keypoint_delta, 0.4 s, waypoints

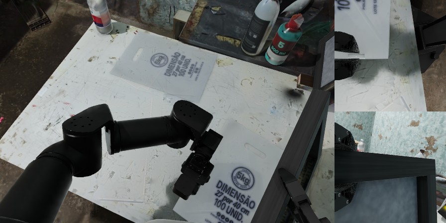R 274 587 130, -19 30 93, 33 91 -23, 56. L 64 847 143, -19 94 -29, -83 1 55, 9. Camera 867, 0 89 46, 100 0 0

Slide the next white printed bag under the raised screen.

R499500500513537491486462510 L501500499485500510516500490
